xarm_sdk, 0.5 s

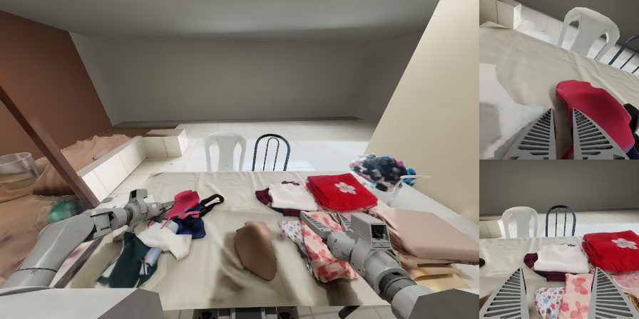R 211 -259 214, 93 0 -37, -1 -100 -2, 119. L 411 409 51, 78 -19 -60, 6 -93 36, 30. Base. Camera -119 27 634, 87 1 -50, 0 -100 0
right.set_servo_cartesian([210.9, -258.6, 214.4, -176.9, -68.0, -3.5])
right.set_gripper_position(843)
left.set_servo_cartesian([410.6, 409.4, 51.5, 148.9, -45.3, 26.6])
left.set_gripper_position(210)
base.move(0.0, 0.0, 0.0)

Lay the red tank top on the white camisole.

left.set_servo_cartesian([412.0, 411.3, 47.5, 149.0, -45.5, 26.5])
left.set_gripper_position(0)
base.move(-0.1, 0.0, 0.0)
